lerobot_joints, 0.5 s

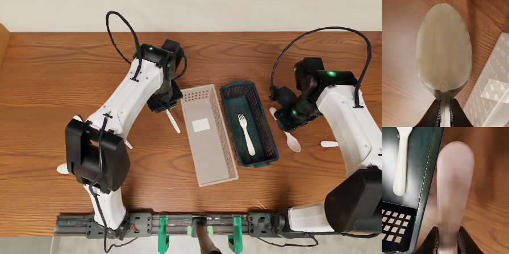R joints -1 95 78 -73 -1 -28, 294 -259 130, -3 1 -100, 44 -90 -2, 16. L joints -23 115 104 -78 0 -49, 358 110 118, -3 2 -100, 46 -89 -3, 10. Camera 64 32 786, 33 0 -95, 0 -100 0
{"right_j1.pos": -1.0, "right_j2.pos": 95.4, "right_j3.pos": 77.9, "right_j4.pos": -73.0, "right_j5.pos": -0.8, "right_j6.pos": -27.7, "right_grip.pos": 17, "left_j1.pos": -23.2, "left_j2.pos": 115.0, "left_j3.pos": 103.6, "left_j4.pos": -77.5, "left_j5.pos": -0.2, "left_j6.pos": -48.8, "left_grip.pos": 10}

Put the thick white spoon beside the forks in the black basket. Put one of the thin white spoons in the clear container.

{"right_j1.pos": 4.1, "right_j2.pos": 98.0, "right_j3.pos": 81.9, "right_j4.pos": -73.7, "right_j5.pos": -2.2, "right_j6.pos": -14.2, "right_grip.pos": 0, "left_j1.pos": -27.1, "left_j2.pos": 113.6, "left_j3.pos": 105.0, "left_j4.pos": -77.6, "left_j5.pos": 1.4, "left_j6.pos": -46.5, "left_grip.pos": 0}
